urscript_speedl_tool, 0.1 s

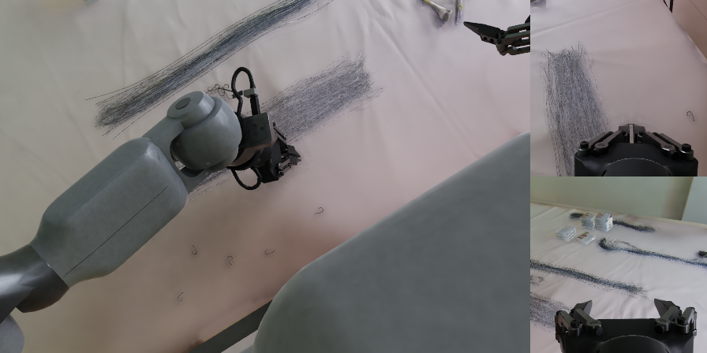R 307 865 401, -65 58 50, 60 -1 80, 89. L 53 1074 219, 49 87 8, 16 0 -99, 8. Camera 1091, 0 98 17, 100 0 0

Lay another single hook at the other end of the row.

speedl(in_tool([0.000, 0.000, 0.000, 0.00, 0.00, 0.00]), a=5) # right
rq_move(0) # right
speedl(in_tool([-0.001, 0.017, -0.011, 0.00, 0.00, 0.00]), a=5) # left
rq_move(239) # left
